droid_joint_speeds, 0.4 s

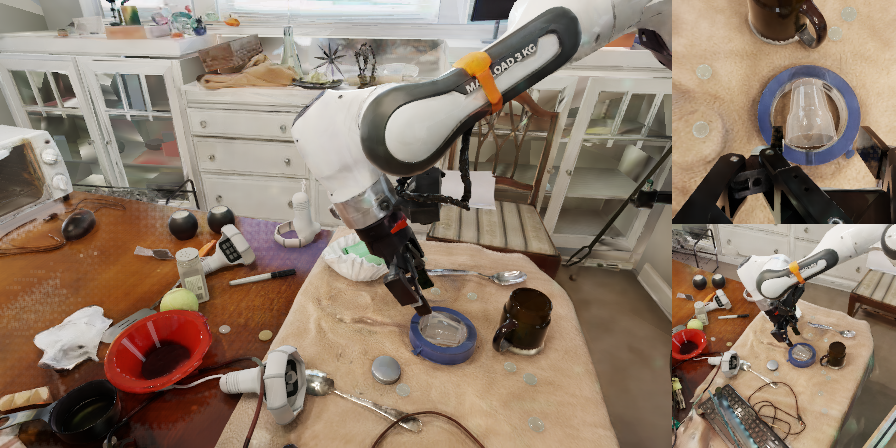R joints -38 53 57 -97 -41 89 18, 508 50 89, -52 -16 -84, -29 96 0, 57. Camera 383 528 511, 44 -73 -52, -85 -52 0

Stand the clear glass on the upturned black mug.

[0.13, 0.11, -0.12, 0.10, -0.02, -0.11, -0.02, 0.39]
